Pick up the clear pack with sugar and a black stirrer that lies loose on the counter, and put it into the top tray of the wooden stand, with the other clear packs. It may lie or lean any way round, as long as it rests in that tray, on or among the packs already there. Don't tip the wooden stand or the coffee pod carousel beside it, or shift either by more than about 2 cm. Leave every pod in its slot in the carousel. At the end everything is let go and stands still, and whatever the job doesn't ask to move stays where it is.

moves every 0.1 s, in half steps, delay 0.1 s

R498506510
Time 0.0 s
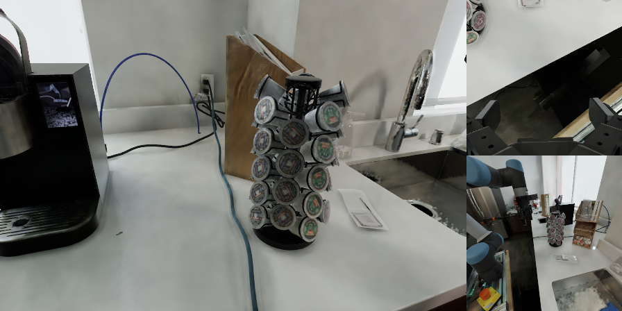C525 R588519333500600505599500489085

R494524538
R486554577
R481588610496498499500
R480620630
R481648639
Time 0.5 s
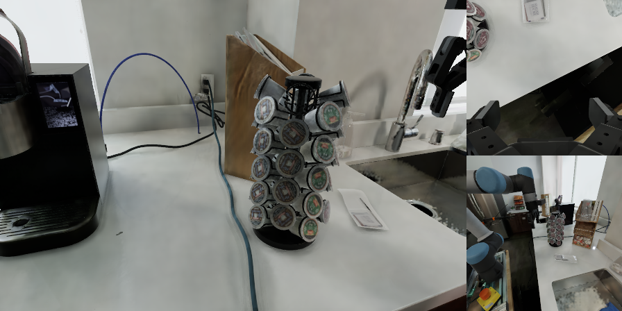C525 R586529347500600504599500490085

R481670635496498499500
R483686621
R488690601494498499500
R494684578
R498662554494500501500
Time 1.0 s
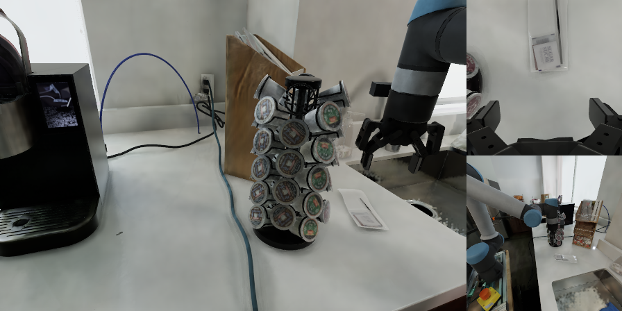C525 R582567376500600502600500491085

R501630533
R502584516
R501540504
R502514498
R503506496
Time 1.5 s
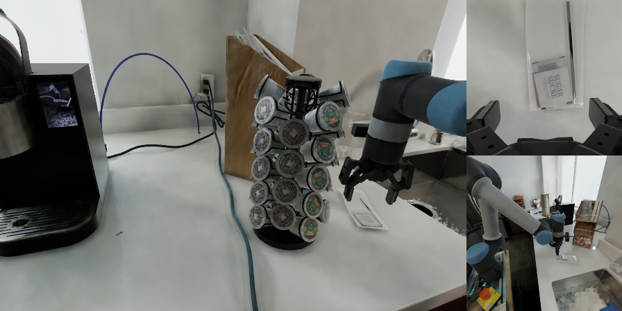C525 R581588383500600501600500491085

R503504496
R501504494
R501504494
R501502496
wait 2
R507528505500498500500
R521576511500496500500
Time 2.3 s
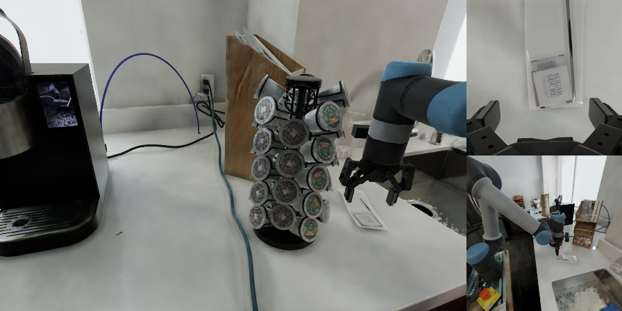C525 R582589382500600500600500491085

R528596514
R519564507
R506520503
hold
hold
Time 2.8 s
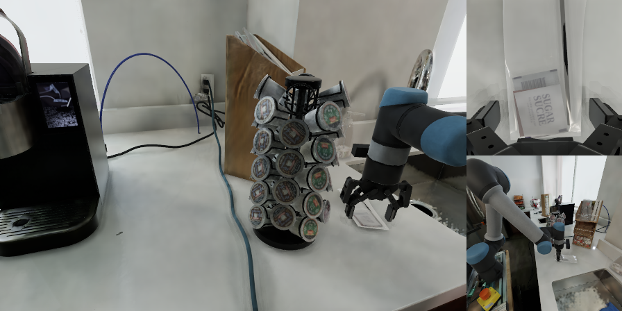C525 R585601384500600500600500493085

hold
R500500500500498500460
R500500500500498500460
R500500500500500500460
R500500500500500500460
R500500500500500500474
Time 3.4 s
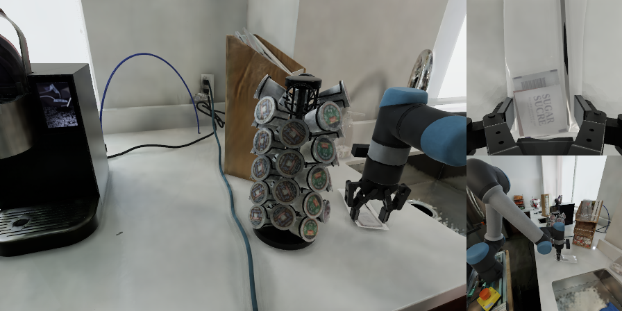C525 R585601384500600500600500493054

R500498498500500500478
R500498500500500500479
R500498498500500500479
R502482500
R506464499
R512430504504494501490
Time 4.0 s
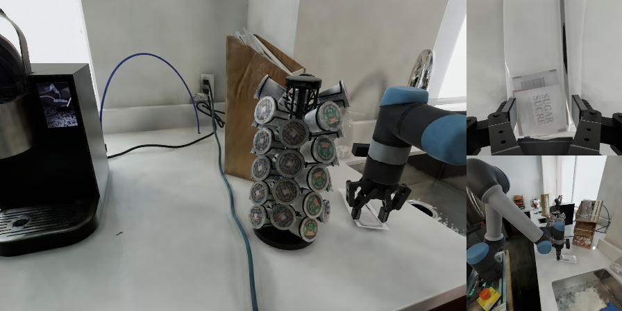C525 R585600384500600500600500493050

R517408507508488503490
R516386513515476508490
R516380517519470511490
R511376524522466514490
R508378528523466512490
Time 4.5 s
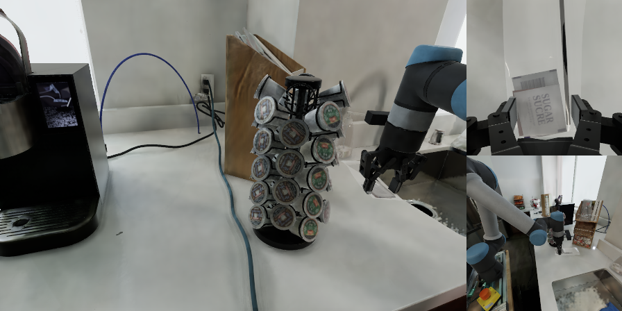C525 R588579386494600508600505508050

R499380534524464514490
R494380538524464512490
R485384546524464514490
R478388551524464512490
R469396560524464514490
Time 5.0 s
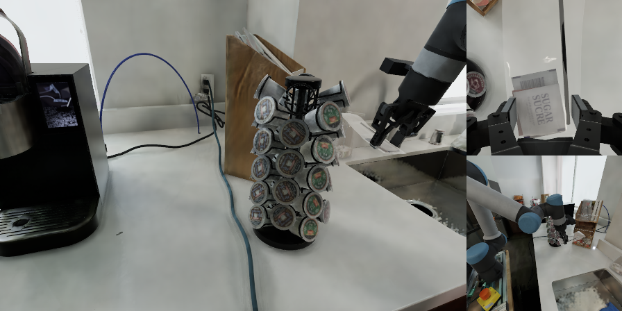C525 R587553394480596522592511537050

R462398563523464512490
R453406568523466512490
R447412569523466512490
R439422570522464514490
R433426571522464514490
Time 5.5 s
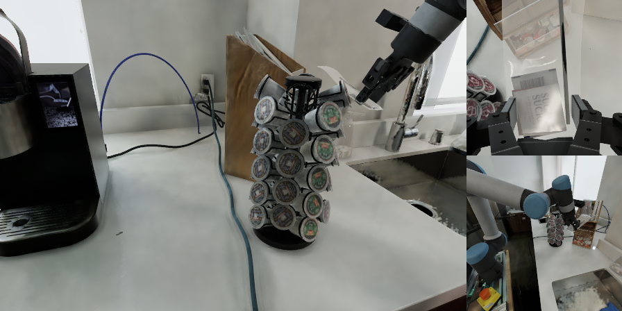C525 R577532408464588531578510562051

R427432570523464512490
R423434567523464512490
R419434565523464512490
R417434564522464514490
R421440557519472511490
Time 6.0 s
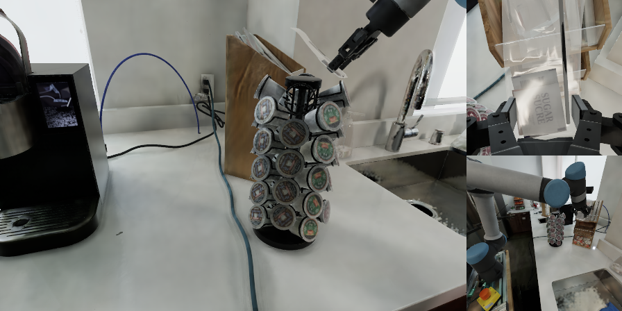C525 R560517424447578533556504583051

R425444551513478508490
R442458536506490503490
R455468528
R478486511
R489494504
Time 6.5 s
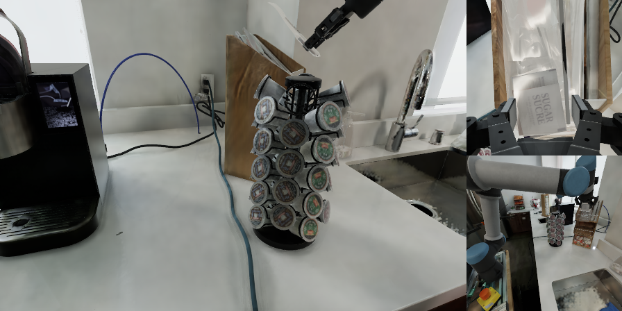C525 R547506433439573531546500589051

hold
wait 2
R489504504
R480508511
R482508509
R482508509
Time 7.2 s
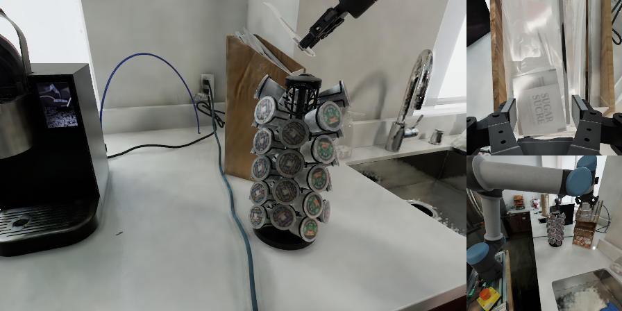C525 R545507434439573531546500589051

R480510511
R482508511
R482510511
R482512511
R482512509
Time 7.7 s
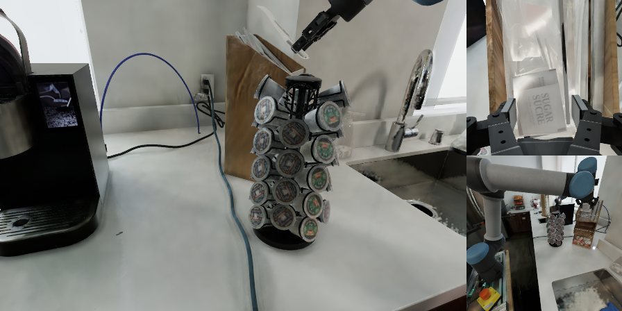C525 R541509436439573531546500589051

R484512510
R484510510
R484512510
R487512508
R489514508
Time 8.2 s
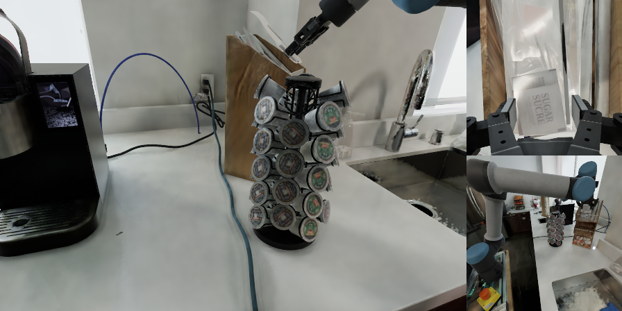C525 R537512438439573531546500589051

R487514508500498500490
R489510506
R491510505
R493510505
R493512505
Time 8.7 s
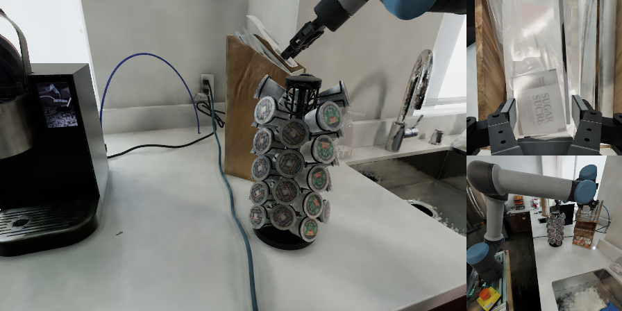C525 R535514440439573531545500589051

R493512503
R493510503
R495510503
R495510503
R498510502
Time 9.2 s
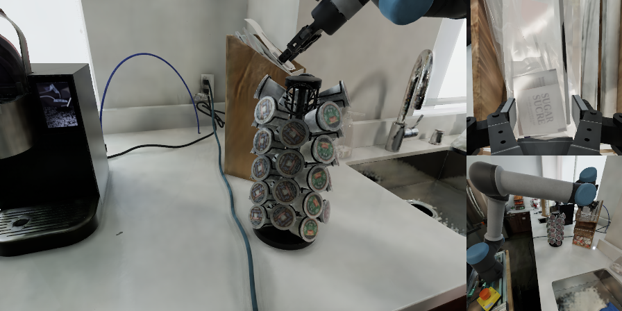C525 R534516440439573531545500589051

R498510502
R498510502
R498510502
R498508500
R498508500
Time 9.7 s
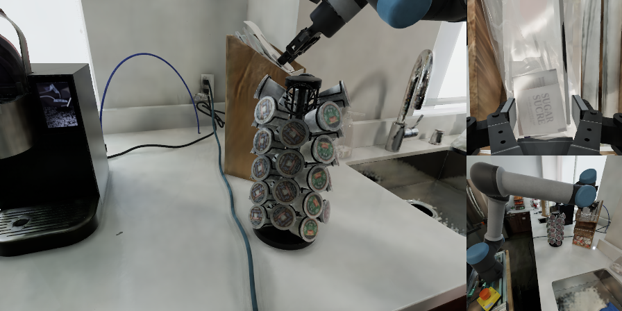C525 R534517441439573531545500589051

R498508500
R498510502
R500510500
R500510500
R500510500
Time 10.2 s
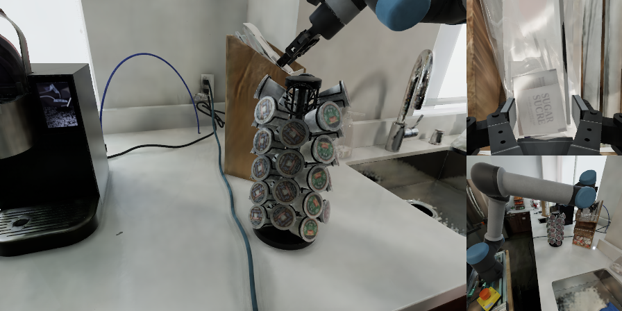C525 R534519441439573531545500589051

R500508500
R500508500
R500506500
hold
hold
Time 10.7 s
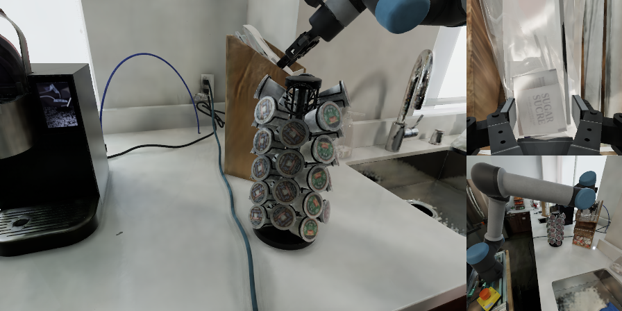C525 R534520441439573531545500589051

hold
R500502500500500500521
R500502500500500500521
R500500500500500500521
R500500500500500500516
R507488495
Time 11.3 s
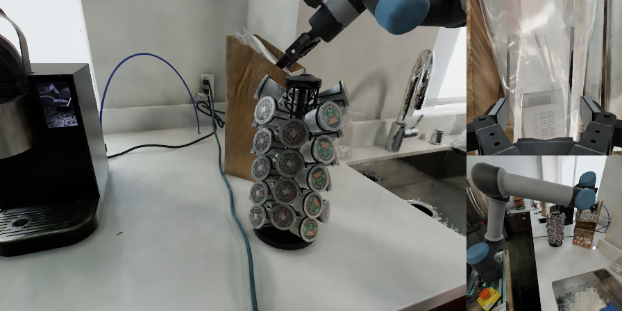C525 R534520441439573531545500589070

R515476492
R529456484500500500513
R537442481502500500513
R546428479502500500512
R548424477
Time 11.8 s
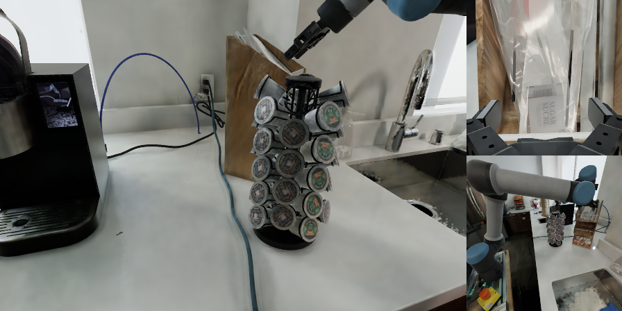C525 R538514438439573530545500589084

R543432480
R537440483
R522462491
R513476496
R504488499
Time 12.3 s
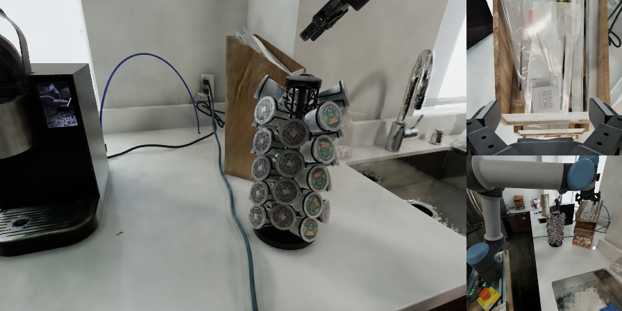C525 R545503435439573530545500589085

R504488501
R502492500
R502496500
hold
hold
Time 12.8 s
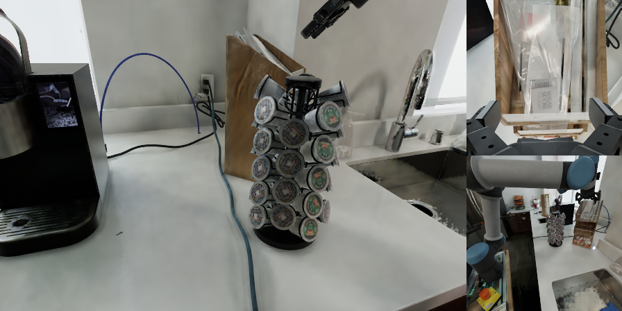C525 R546502435439573531545500589085

hold
hold
hold
hold
hold
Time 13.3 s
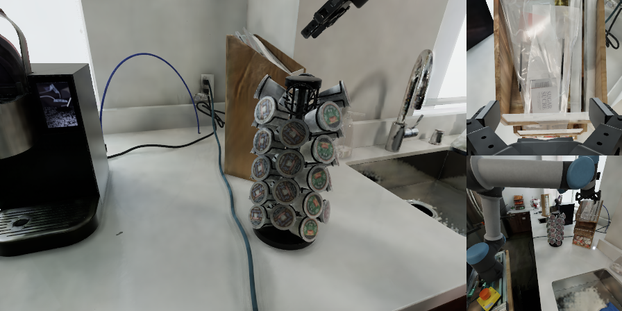C525 R546502435439573531545500589085

hold
hold
hold
hold
hold
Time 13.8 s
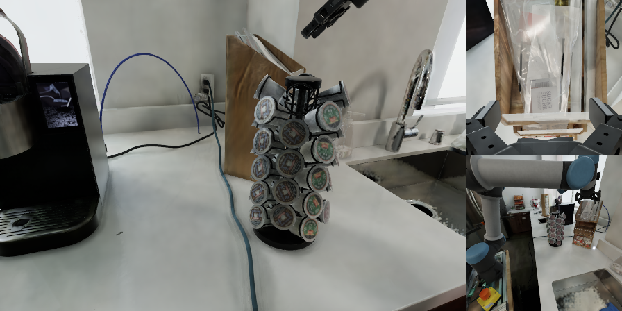C525 R546502435439573531545500589085

done
